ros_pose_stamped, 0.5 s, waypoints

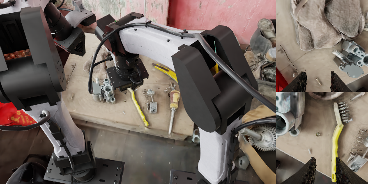R 243 89 80, 1 2 -100, 52 -86 -1, 25. L 316 250 143, 14 -25 -96, -50 -85 15, 29. Camera -117 1 701, 49 8 -87, 15 -99 0
right_pose: {position: {x: 0.2428, y: 0.0889, z: 0.0805}, orientation: {x: -0.963, y: -0.268, z: -0.008, w: 0.007}}
right_gripper: {position: 0.0247}
left_pose: {position: {x: 0.3164, y: 0.2501, z: 0.1428}, orientation: {x: 0.958, y: -0.249, z: 0.099, w: 0.103}}
left_gripper: {position: 0.0292}

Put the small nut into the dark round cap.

right_pose: {position: {x: 0.2413, y: 0.1029, z: 0.0564}, orientation: {x: -0.967, y: -0.254, z: 0.005, w: -0.001}}
right_gripper: {position: 0.0245}
left_pose: {position: {x: 0.3275, y: 0.2490, z: 0.1482}, orientation: {x: 0.974, y: -0.189, z: 0.052, w: 0.111}}
left_gripper: {position: 0.0120}
